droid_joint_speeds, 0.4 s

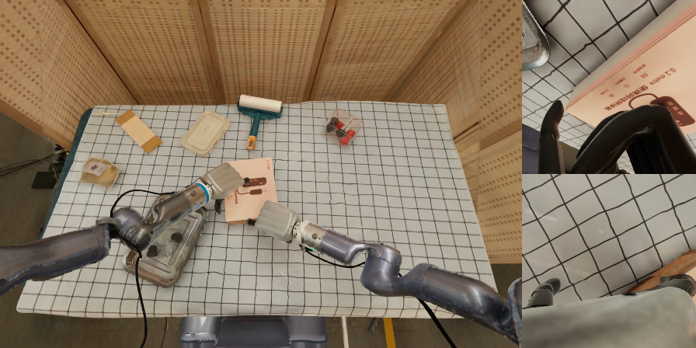R joints 54 -86 14 -79 -108 23 -5, 369 -48 56, -16 9 -98, 45 89 1, 106, tips -3 66 143, -4 161 140, -23 81 103, -33 82 79, -50 83 72. L joints -71 -88 -6 -68 61 20 20, 465 73 62, -32 -28 -91, 79 -61 -9, 103, tips 23 64 141, 30 156 143, 35 78 87, 45 82 70, 57 85 57. Camera 265 -19 748, 37 1 -93, 2 -100 0

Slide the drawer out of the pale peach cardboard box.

[0.05, -0.01, -0.03, 0.07, -0.02, 0.03, 0.08, 0.00, 0.000, 0.000, 0.000, 0.000, 0.000, 0.000, 0.000, 0.000, 0.000, 0.000, 0.000, 0.000, 0.000, 0.000, 0.000, 0.01, 0.00, -0.01, 0.01, 0.02, 0.01, -0.01, 0.00, 0.000, 0.000, 0.000, 0.000, 0.000, 0.000, 0.000, 0.000, 0.000, 0.000, 0.000, 0.000, 0.000, 0.000, 0.000]
